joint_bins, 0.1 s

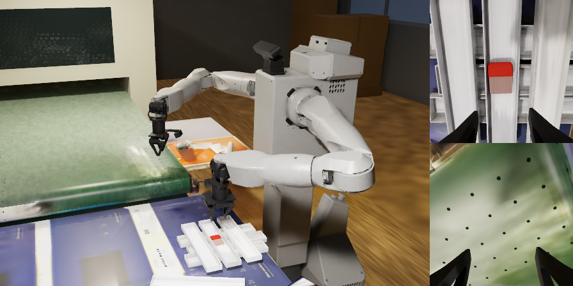R joints -86 -63 92 110 4 14 86, 525 -251 193, 0 0 -100, 48 88 0, 62. L joints 62 78 -75 -122 9 43 71, 427 289 128, -1 -17 -99, -100 -4 2, 48. Torso joints -450. Base. Camera 887 1660 936, -29 -89 -34, -95 31 0

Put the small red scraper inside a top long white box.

128 128 128 128 128 128 128 173 130 131 130 128 128 127 130 138 128 128 128 128
